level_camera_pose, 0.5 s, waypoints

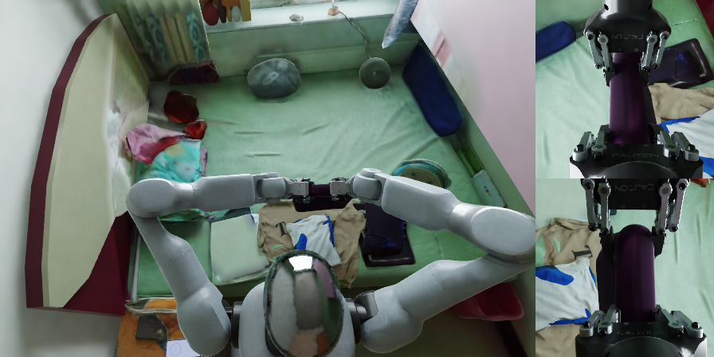R 225 997 502, -21 89 41, 1 -42 91, 35. L 163 991 495, 59 74 32, -2 41 -91, 47. Camera 1462, -2 87 49, 100 2 0
R556749375479589541501458591035 L541748374559574532498541409047

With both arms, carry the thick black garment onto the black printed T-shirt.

R591748375487590541500458591000 L575748374566569531499542409003
